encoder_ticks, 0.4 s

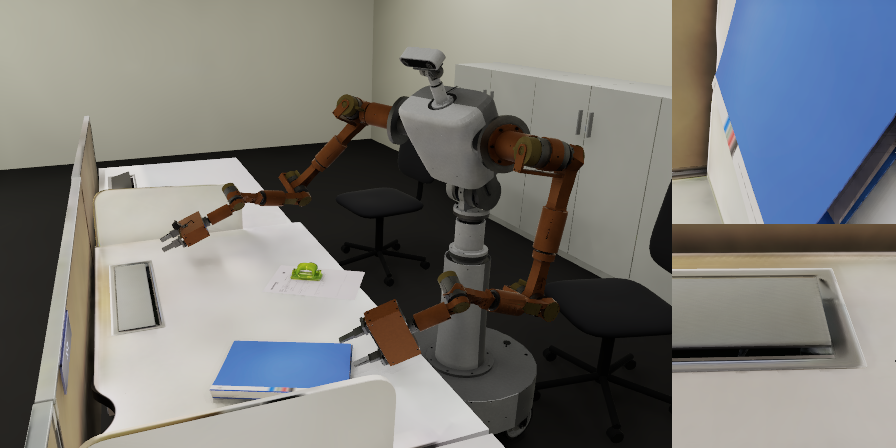R joints 143 -58 -88 -77 0 44 36, 909 -561 83, 88 -24 -40, -26 -96 0, 83. L joints 48 92 -100 -99 -29 51 107, 764 339 70, 77 -48 -43, -47 4 -88, 80. Base. Camera 1507 1361 858, -53 -78 -34, -83 56 0
3676,1385,1045,1167,2045,2550,2461,83,2598,3090,914,920,1713,2630,3263,80,0,0,2048

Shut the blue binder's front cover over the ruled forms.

3676,1385,1045,1167,2045,2550,2461,84,2592,3115,947,887,1776,2645,3228,81,0,0,2049
